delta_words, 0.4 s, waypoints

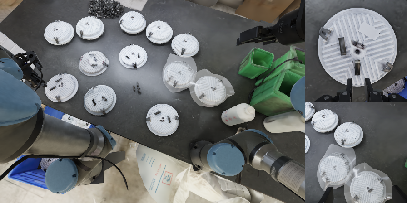R 337 336 325, -4 88 48, 100 1 7, 88. L -560 658 316, 0 100 0, 58 0 -81, 22. Camera 760, 4 95 32, 100 -4 0

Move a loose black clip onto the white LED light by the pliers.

L left 19 up 76 near 14 tipaway 0 open 54
